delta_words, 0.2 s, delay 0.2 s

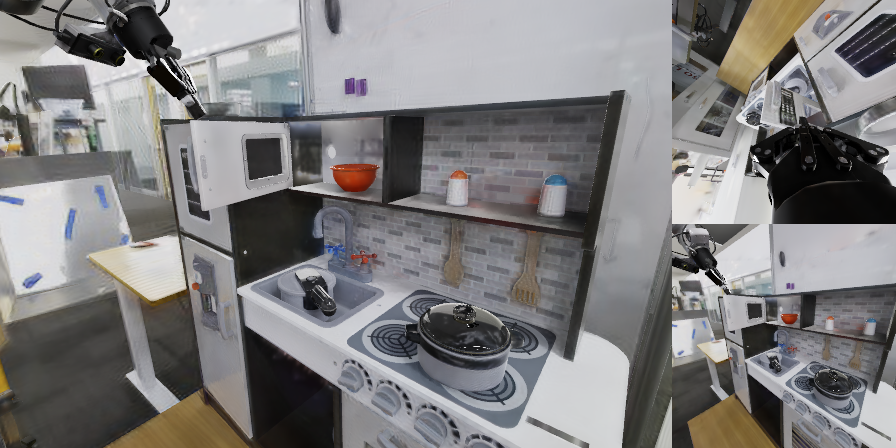R -248 -40 622, 49 87 6, -6 -3 100, 0. Camera 405, -1 27 96, 100 2 0

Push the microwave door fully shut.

R right 44 down 34 near 26 tipnear 2 ccw 2 tipleft 1
